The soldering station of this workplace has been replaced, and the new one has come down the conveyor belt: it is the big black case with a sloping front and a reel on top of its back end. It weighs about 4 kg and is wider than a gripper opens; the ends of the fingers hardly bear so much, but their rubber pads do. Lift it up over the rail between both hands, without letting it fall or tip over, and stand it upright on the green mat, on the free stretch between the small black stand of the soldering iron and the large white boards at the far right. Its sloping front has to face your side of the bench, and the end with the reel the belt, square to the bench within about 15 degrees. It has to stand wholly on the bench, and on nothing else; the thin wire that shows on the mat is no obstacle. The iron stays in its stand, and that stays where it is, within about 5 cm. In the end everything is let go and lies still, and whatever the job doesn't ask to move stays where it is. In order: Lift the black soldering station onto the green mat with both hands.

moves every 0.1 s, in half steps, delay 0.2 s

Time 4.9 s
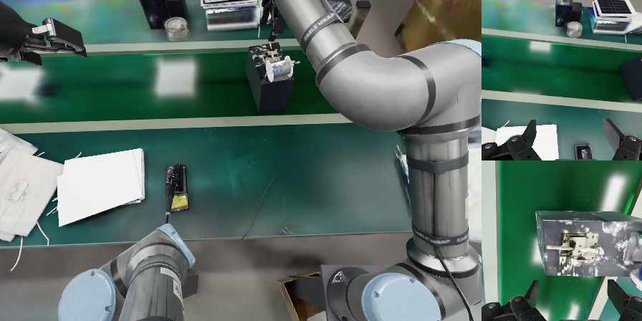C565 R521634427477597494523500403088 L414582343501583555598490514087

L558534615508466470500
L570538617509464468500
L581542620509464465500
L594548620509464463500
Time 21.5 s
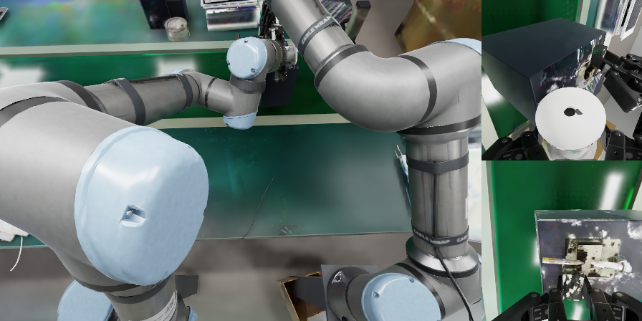C565 R520637425477597495517499402027 L534628396541557571488426566069

R514500459500522500490 L493506454494522500490
R514500459500522500490 L493506454494522500490
R516500458500522500490 L491506452494524500490
R517500456500524500490 L490506451494524500490
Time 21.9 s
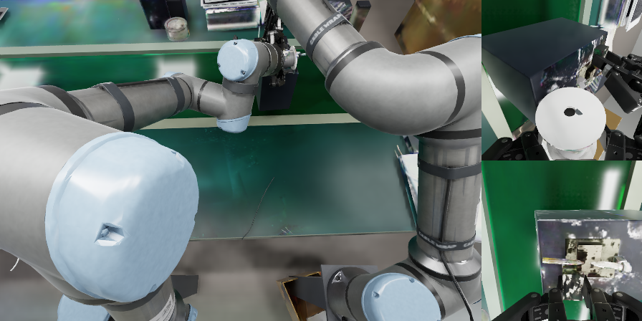C565 R522637421477597497509499400027 L534628391547558566494427568069

R516500455497526500490 L487506451494526500490
R517500454497526500490 L486506450494526500490
R516500455497528500490 L486506450494526500490
R517500454499528499490 L484508451494528500490
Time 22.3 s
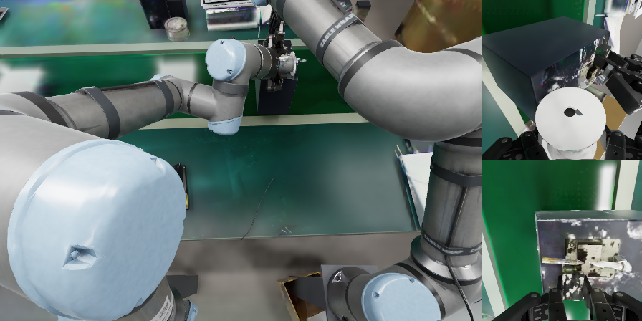C565 R524637416477597500499500400027 L533628385554559560501428570069

R517500454500530500490 L484508451494530500490
R518500452500530500490 L481508452493530502490
R518500452500532500490 L481508452493532502490
R513500458499526499490 L482508460494526500490
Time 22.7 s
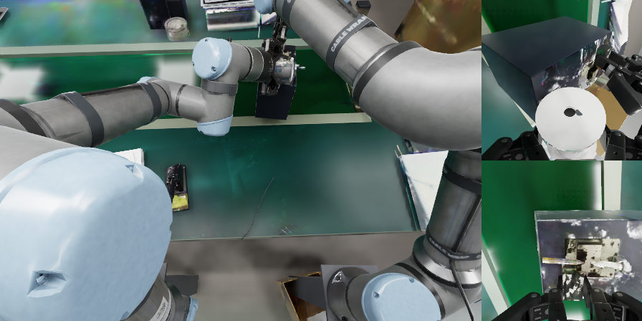C565 R526636411477597503487500401027 L532628379561560552509429570069

R513502458499528499490 L483508461494526500490
R514502457497528500490 L482508463494528500490
R514502454497530500490 L481508462493530502490
R515500452499532501490 L479508460493532502490
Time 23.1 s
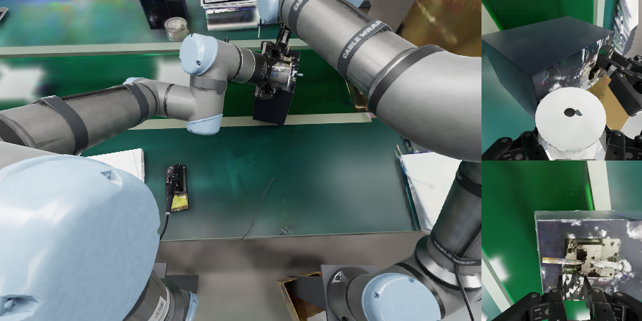C565 R529636407478597506475500403027 L530628374566561543518431570069

R512500460499524501490 L482508469495526503490
R510500458500526500490 L482508469495526503490
R510500458499526499490 L481508470495526503490
R511500454499530499490 L481508467495528503490
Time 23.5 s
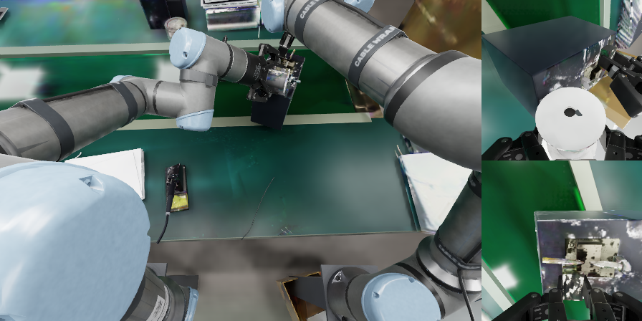C565 R531636402478597509463500407027 L528628369571562533527432568069

R513500452497532500490 L479508466493530502490
R509500460497524500490 L483506474496524502490
R509502460499526501490 L483506474496526502490
R507500458499526501490 L481504476496526502490
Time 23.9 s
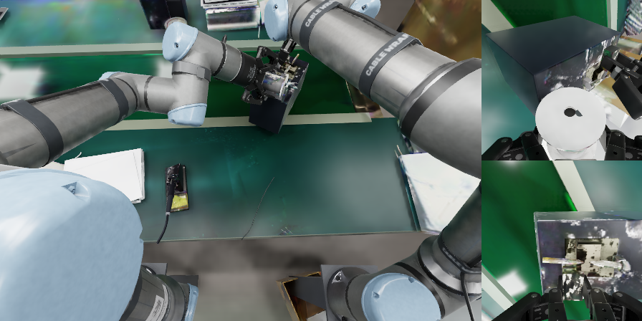C565 R533636398480597511452500412027 L526628365573564524536434566068

R510500455499528501490 L481504473495530503490
R511500451499532501490 L480504472493532502490
R512500450497532500490 L480504472493534502490
R511500448497534500490 L480504472495534503490
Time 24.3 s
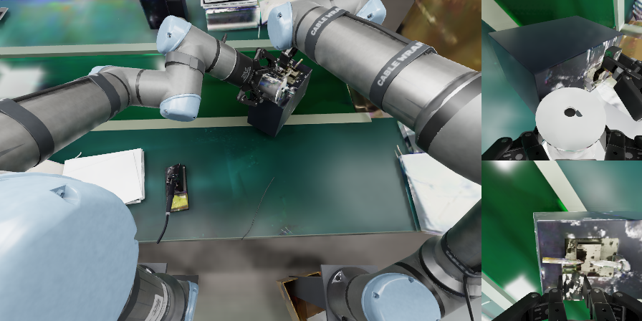C565 R535635394481597514442500418027 L524628362575565514544435562068

R511500448497534500490 L480504474495534503490
R511500448499534499490 L480504474495534503490
R509502447500534500490 L481504476495534503490
R509502447500534500490 L483504477495534503490
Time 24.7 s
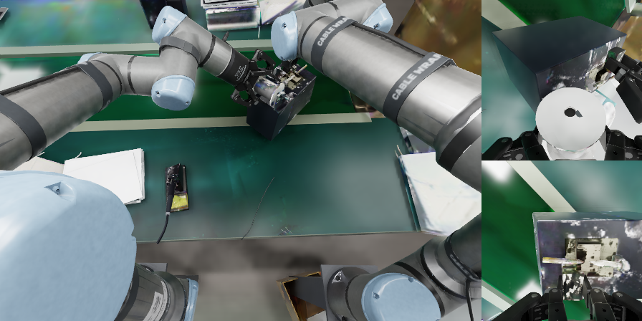C565 R538635388484597516431500428027 L522628359575566502554437556068

R511504445499534501490 L484504478495534503490
R509504447499534501490 L484506478495534503490
R509504447497534500490 L486504480495534503490
R507504447497534500490 L487506481495536503490
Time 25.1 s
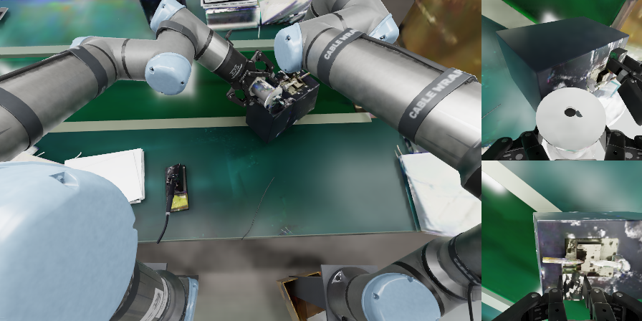C565 R540635383486597519421501439027 L520628356573568491563439548068

R507502447497534500490 L487506481493536505490
R507502447499532501490 L489506482493536505490
R507502447499532501490 L489506482495534503490
R507502447499532501490 L490506484495534503490
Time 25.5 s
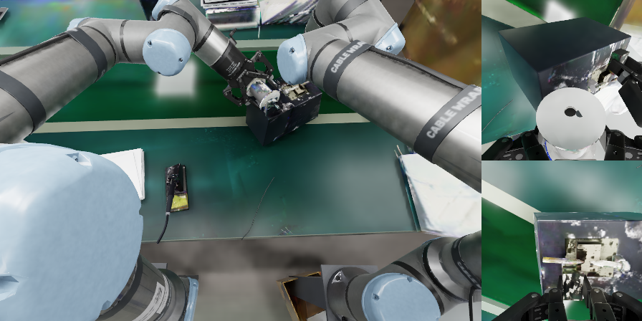C565 R542635377489597520413501451027 L518628354569569479570441539068

R505502446500534500490 L490506484495534503490
R504502447500534500490 L492506485496534504490
R504502447500534500490 L493506486496534504490
R504504447499534501490 L496506486496536504490
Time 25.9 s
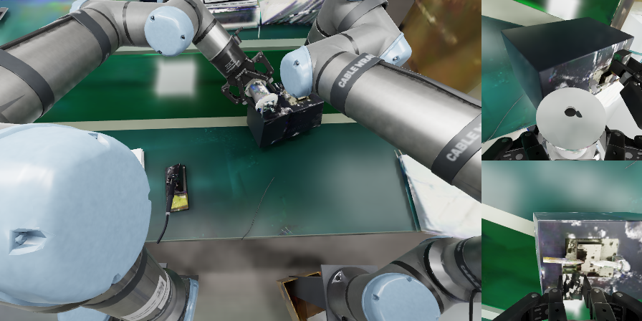C565 R544635372492597522407501464027 L517628352564570469577443529068

R504504447499534501490 L496504486496536504490
R504504447499534501490 L498504487496536504490
R504504447497534500490 L499506486496534504490
R504502447497534500490 L501506487496534504490
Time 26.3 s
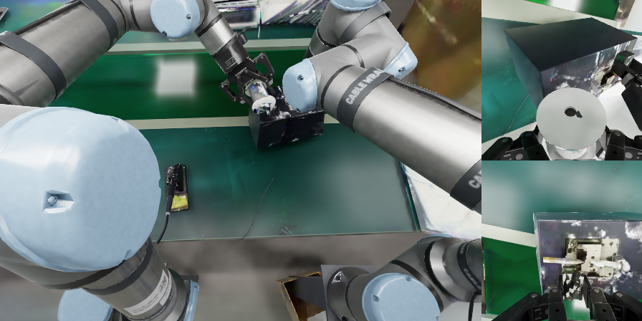C565 R546635366496597523402501479027 L516628350557571459582445518068

R504502447497534500490 L501506487496534504490
R502502449499532501490 L502506489496534504490
R502502449500532500490 L502506489496534504490
R501502448500532500490 L505506488496536504490
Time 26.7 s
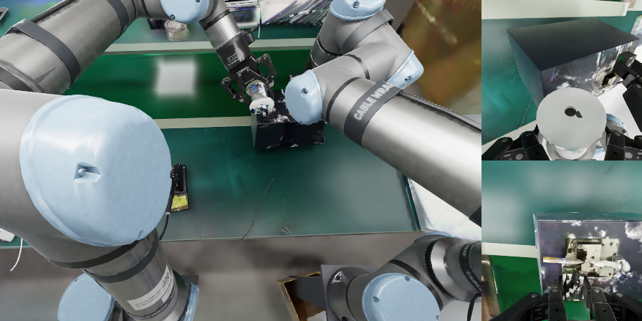C565 R548634360499597523400501493027 L515628349549573452585447506068

R501502448500534500490 L505506488496536504490
R500502449500534500490 L506506490496534504490
R500502449499534501490 L508506488498534506490
R500504449499534501490 L511506488498534506490
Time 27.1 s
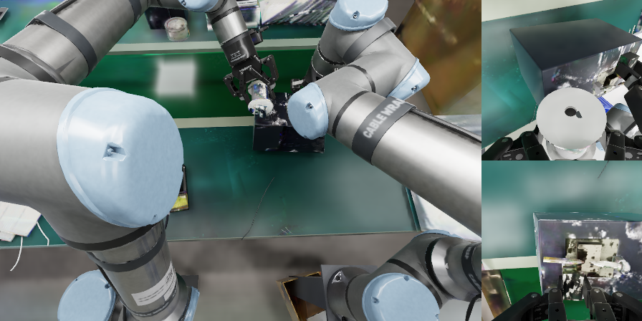C565 R549634354503597524400501507027 L515628348539573445586449493068

R500504449499534501490 L511506488498536506490
R500502449500534500490 L511506488498534506490
R500502449500534500490 L513506488498536506490
R500502449500534500490 L515506486499536504490
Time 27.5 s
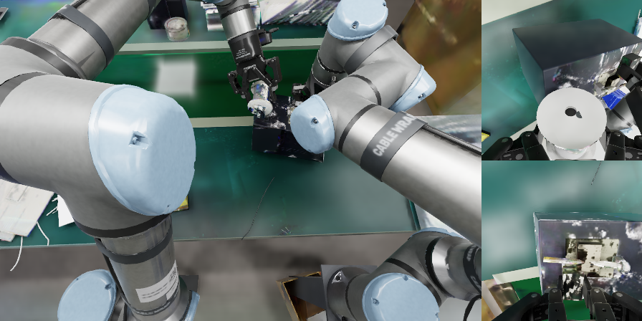C565 R550634348506597523402501522027 L515628348529575440585451481068

R500502449500534500490 L515508486499536504490
R498502451500532500490 L515508486499534504490
R498502451500532500490 L518508486499534504490
R498502451499534501490 L518508486498534506490
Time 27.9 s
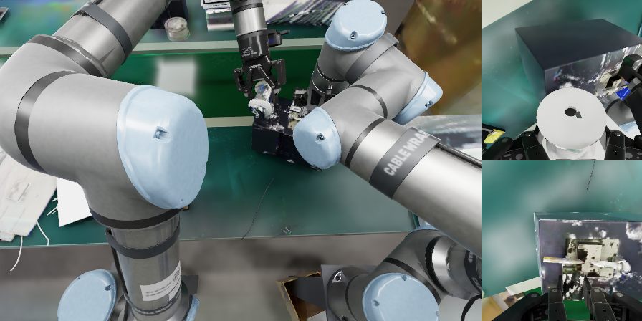C565 R551634342510597522407501536027 L516628347518576437582454468068

R498502451499534501490 L519506485498536506490
R497502452499534501490 L519506485498534506490
R497502452500534500490 L519508485499534504490
R497502452500534500490 L522510484499534504490
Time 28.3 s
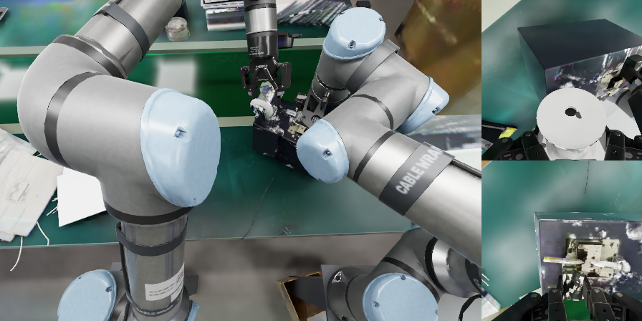C565 R551634337513597520413501549027 L518628346507577436578456456068

R495504451500534500490 L523510483499536504490
R497504452500534500490 L523510483499534504490
R496504454500534500490 L523512483499536504490
R494506452500534500490 L524512481499536504490
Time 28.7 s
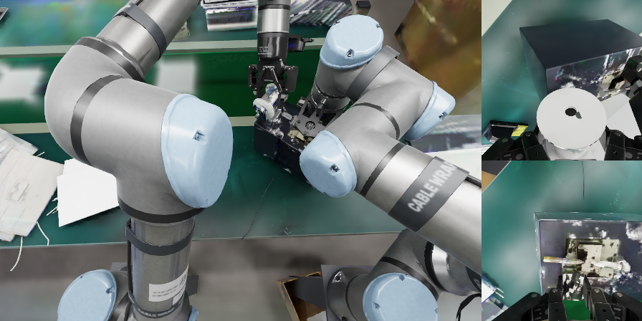C565 R551635331515597518421501561027 L520628345497578437571458444068

R495506451500534500490 L526512480500536506490
R496506454500534500490 L526512480500534506490
R494506452500534500490 L527514478500534506490
R494506452500534500490 L527514478500534506490
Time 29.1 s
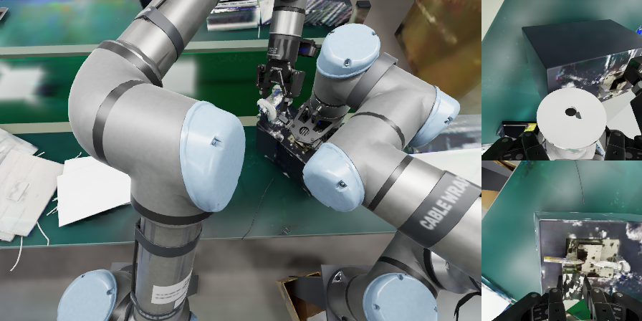C565 R552635325518597516431501572027 L522629344486578440563460433068

R494506452500534500490 L528514477499534504490
R494506455500534500490 L525514477499534504490
R494504465500526500490 L520512480499526504490
R492504469500524500490 L520512480499524504490
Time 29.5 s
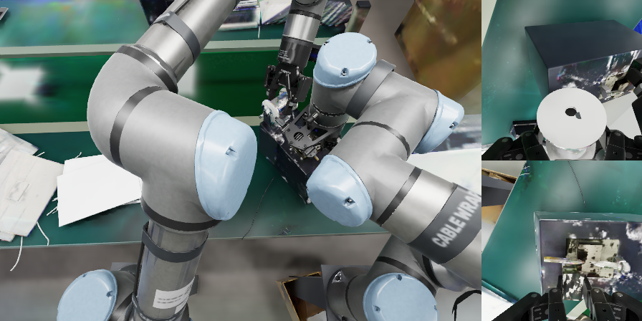C565 R551636319520597513442501581027 L525630342476579444554462424068

R494504471500522500490 L520512480500522503490
R494504471500522497490 L520512480500522503490
R495504472500522497490 L520512480499522501490
R494504473501520499490 L520512480497522503490
